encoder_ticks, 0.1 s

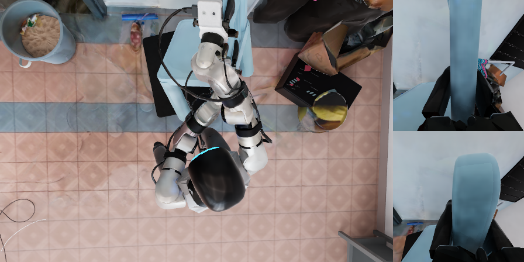R joints -137 -27 30 68 60 73 -65, 412 -184 1193, 75 -63 -21, -54 -77 35, 29. L joints -76 -29 -23 19 -37 30 41, 337 -211 1013, 82 -57 -9, -51 -80 32, 26. Camera 214 33 1801, -8 -6 -99, -41 -91 9
494,1739,2388,2817,2725,2876,1309,29,1184,1723,1783,2260,1622,2392,2519,26

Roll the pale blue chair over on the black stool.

490,1741,2395,2835,2721,2878,1327,18,1181,1721,1784,2253,1625,2377,2516,0
